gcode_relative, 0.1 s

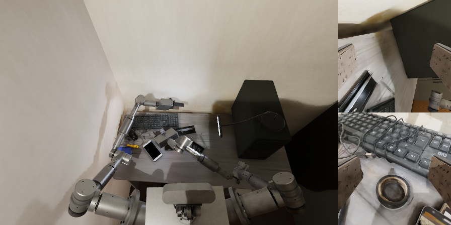R 503 137 68, 72 46 -53, 53 -85 -1, 69. L 638 -19 177, 8 -94 -34, -34 -34 88, 77. Camera -84 43 1230, 54 1 -84, -2 -100 -3

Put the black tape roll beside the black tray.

T1 G91 G1 X1.1 Y-0.9 Z-2.0 A-0.2 B0.0 C0.1 S70.5
T2 G91 G1 X0.0 Y0.0 Z0.0 A0.0 B0.0 C0.0 S77.6
